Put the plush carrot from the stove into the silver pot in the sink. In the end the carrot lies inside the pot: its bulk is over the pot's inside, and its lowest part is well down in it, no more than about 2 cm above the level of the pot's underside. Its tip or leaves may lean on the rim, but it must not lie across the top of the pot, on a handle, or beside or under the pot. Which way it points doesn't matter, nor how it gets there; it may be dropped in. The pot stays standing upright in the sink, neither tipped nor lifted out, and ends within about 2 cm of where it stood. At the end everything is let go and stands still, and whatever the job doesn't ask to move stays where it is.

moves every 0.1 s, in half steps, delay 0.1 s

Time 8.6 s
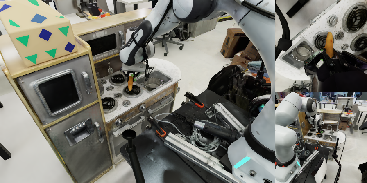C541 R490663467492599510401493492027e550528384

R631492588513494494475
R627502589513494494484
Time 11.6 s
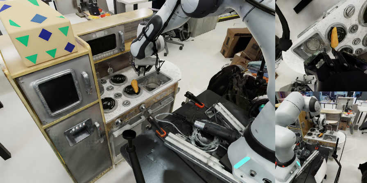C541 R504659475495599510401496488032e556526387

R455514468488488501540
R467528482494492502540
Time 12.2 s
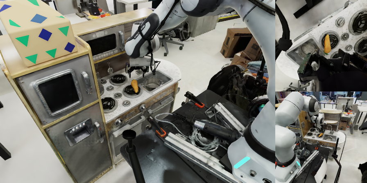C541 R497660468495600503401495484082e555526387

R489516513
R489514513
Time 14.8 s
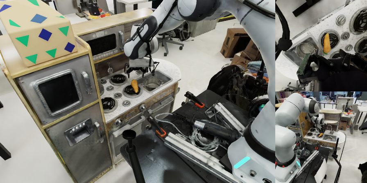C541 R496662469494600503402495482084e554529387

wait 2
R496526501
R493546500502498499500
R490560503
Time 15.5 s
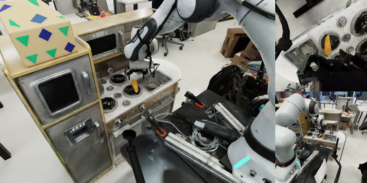C541 R496665467495600502402495482084e553531387

R483548522506498501500
R483546524507498503500
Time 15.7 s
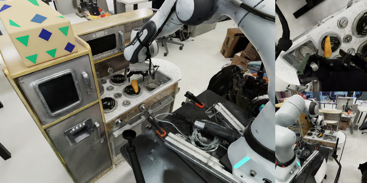C541 R496668467495600501402495481084e553533388

R484544526507498503500
R484542526508498501500
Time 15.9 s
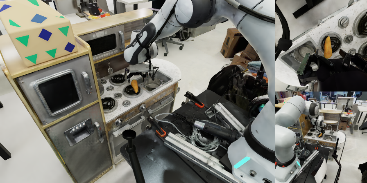C541 R496670467495600501402495481084e553535388

R483540524508498501500
R483538524508498501500
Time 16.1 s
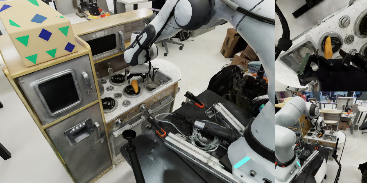C541 R496672467495600501402495481084e552537388

R483538524508498501500
R486534525508498501500
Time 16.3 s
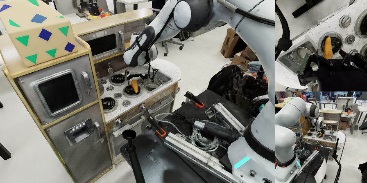C541 R496673467495600501402495481084e552538388

R489528525508498501460
R489524525508498501460
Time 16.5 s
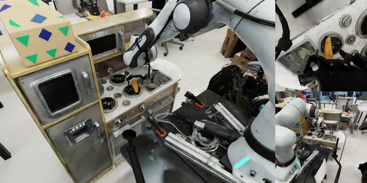C541 R495675467495600501402495481083e552539388

R489520525508498501460
R489518523508498501460
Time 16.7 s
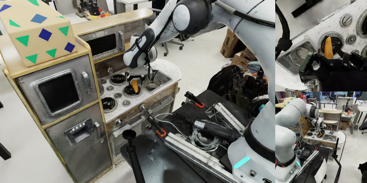C541 R495675467495600501402495481068e552540388

R489518523508498501460
R490516517506498501460
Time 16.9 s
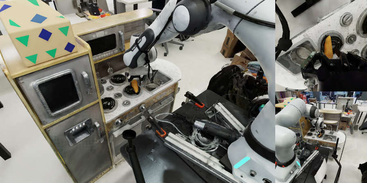C541 R495676468495600502402495481051e552541388

R494514512504498499460
R497508507503498500463
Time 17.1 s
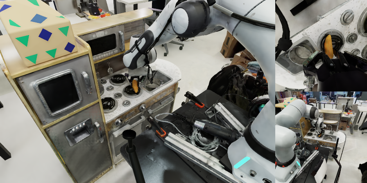C541 R494677469494600503402495481033e551542388

R501502504502498499472
R504502502500498500472
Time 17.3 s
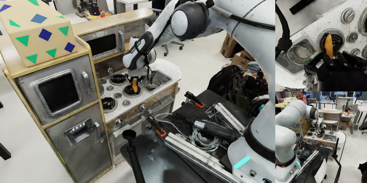C541 R493677470494600504402495480029e551543388

R504500499500500500472
R504500499
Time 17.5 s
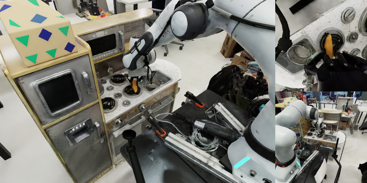C541 R493677470494600504402495480029e551544388

R504500499
R503500498
R503500498
R503500498
R503500498
R503500498
R503500498
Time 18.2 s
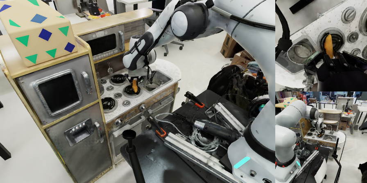C541 R493678470494600505402495480029e551544388

R502500496
R501500494
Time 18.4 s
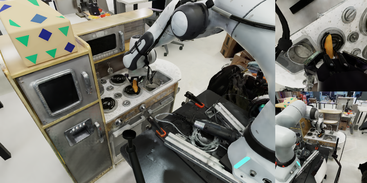C541 R494678470494600505402495480029e551544389

R501500494
R499498496
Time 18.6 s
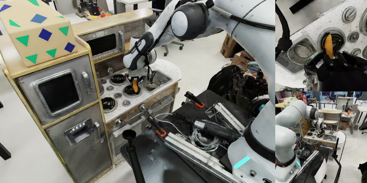C541 R494678470494600505402495480029e551544389

R499498496
R499498496
R499498496
R499498496
R499498496
R499498496
R499498496
R499498496
R499498496
hold
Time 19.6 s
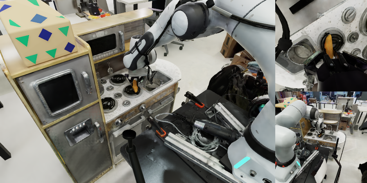C541 R494678470494600504402495480029e551544389

hold
hold
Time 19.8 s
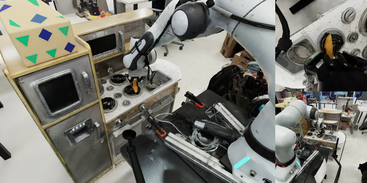C541 R494678470494600504402495480029e551543389

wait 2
R503474505
R506450505
R524418520502500499490
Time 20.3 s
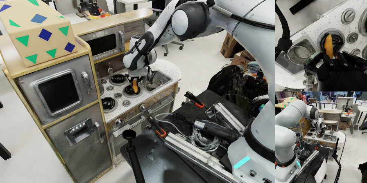C541 R494677469494600504402495480029e551542389

R539394534503500498490
R574398555505500497490
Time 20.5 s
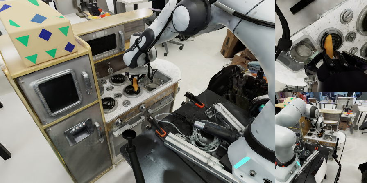C541 R494674470494600505402495480029e552540388

R602412570507498495490
R617452578508496494490
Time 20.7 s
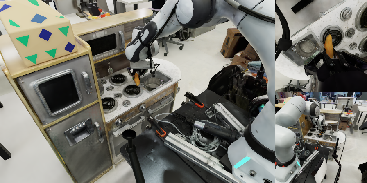C541 R497667474494600507402495482029e554535389

R621488581507494493490
R604522573507494495490
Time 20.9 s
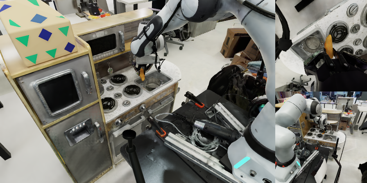C541 R508661482495599509402497483029e558531390

R586544569508494497490
R559560561509492499490
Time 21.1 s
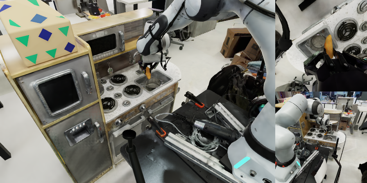C541 R518662486497600509401499483029e562531392

R539570561510492497490
R519570555510492500490
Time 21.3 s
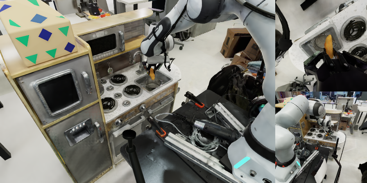C541 R523665487498600510401499483029e564533393

R507566551510492500490
R498544546508492501490
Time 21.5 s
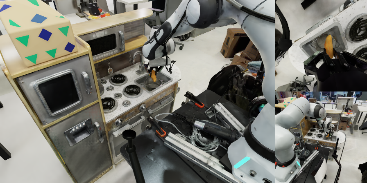C541 R526671489499599510401500483029e564538394

R496526542508494501490
R493510539508494501490
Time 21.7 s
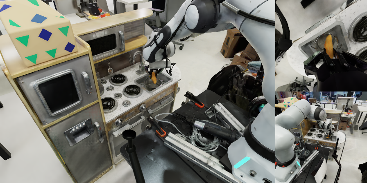C541 R526675490498599511401500483029e565542395

R492502537507494500490
R494500533506494501490
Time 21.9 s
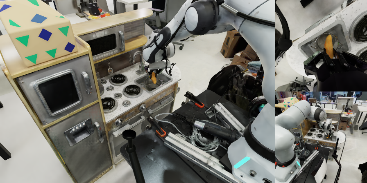C541 R526675491498599511401500483029e565543395

R495502531506494501490
R496504525504494499490
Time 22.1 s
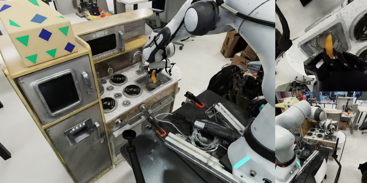C541 R526675492498599512402500482029e565544395

R496502518
R495500511
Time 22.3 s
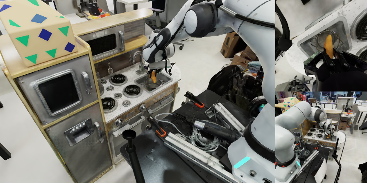C541 R526675494498599513402501481029e565545395

R496498505
R497496500
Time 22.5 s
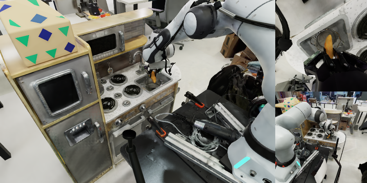C541 R526676495498599514402501480029e565547395

R498496497
R498498494
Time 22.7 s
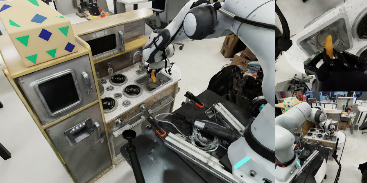C541 R526676496498599514402501480029e564547395

R500498493
R501498494
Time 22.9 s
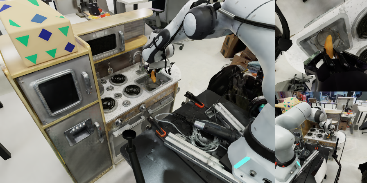C541 R525676496498599514402501479029e564547395

R501498494
R502498496
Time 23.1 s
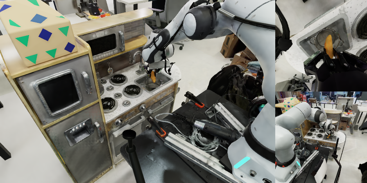C541 R525676495498599514402501479029e564547395

R500496497
R500496497
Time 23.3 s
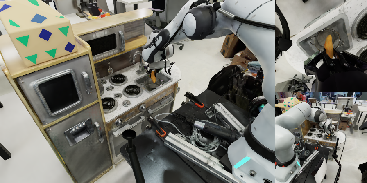C541 R525676495498599514402501480029e564547395

R500496497
R500496497
R500496497
R500496497
R500496497
hold
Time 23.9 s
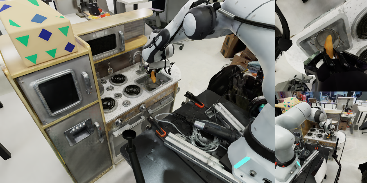C541 R525676495498599514402501480029e564547395

hold
hold
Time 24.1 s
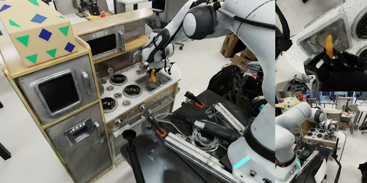C541 R525675495498599514402501480029e564547395

hold
hold
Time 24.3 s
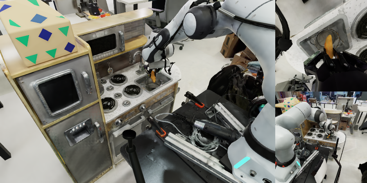C541 R525675495498599514402501480029e564547395

hold
hold
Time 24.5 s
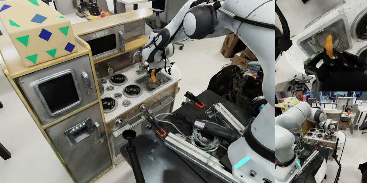C541 R526675495498599513402501480029e564546395

hold
hold
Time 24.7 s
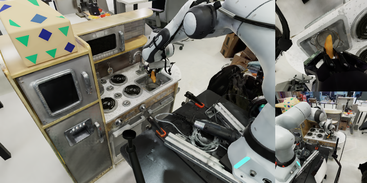C541 R526675495498599513402501480029e564546395

hold
R498524501
R498546501
R499568498
R497584502
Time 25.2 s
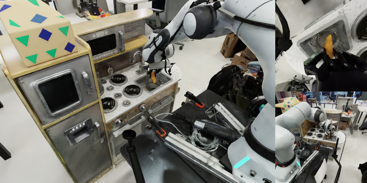C541 R526676494498599513402501480028e564546395

R494584509
R493578515507500503490
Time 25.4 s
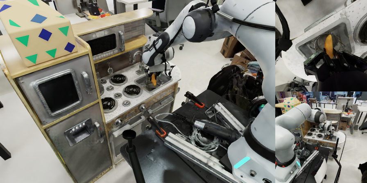C541 R527682492499599511402501480028e564550395

R492564520508500504490
R491554521508500504490
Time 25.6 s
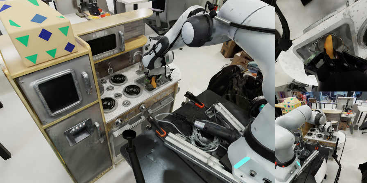C541 R527687491499599510402501480028e564554395

R492538523508500504490
R492526523507500503490
